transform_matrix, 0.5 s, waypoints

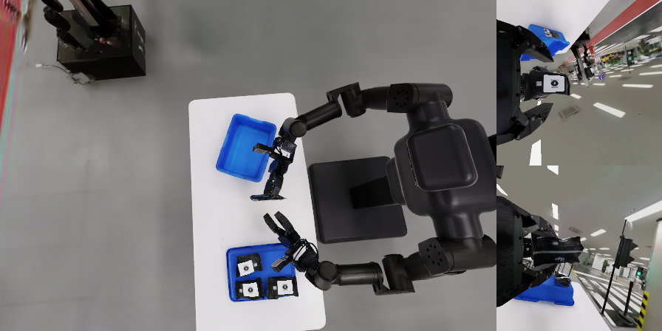R 464 4 269, 37 92 14, 34 0 -94, 65. L 475 61 271, 54 -82 19, -34 0 94, 98. Camera 559 103 1282, -2 -23 -97, -100 8 0
right matrix: 0.864 0.341 0.371 0.464 -0.395 0.000 0.919 0.004 0.313 -0.940 0.135 0.269; gripper: 0.065
left matrix: 0.771 -0.340 0.539 0.475 0.572 -0.002 -0.820 0.061 0.279 0.941 0.193 0.271; gripper: 0.098

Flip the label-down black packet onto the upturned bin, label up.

right matrix: 0.863 0.342 0.371 0.464 -0.395 0.000 0.919 0.004 0.314 -0.940 0.136 0.269; gripper: 0.044
left matrix: 0.770 -0.340 0.540 0.508 0.574 0.000 -0.819 0.013 0.278 0.941 0.195 0.283; gripper: 0.099
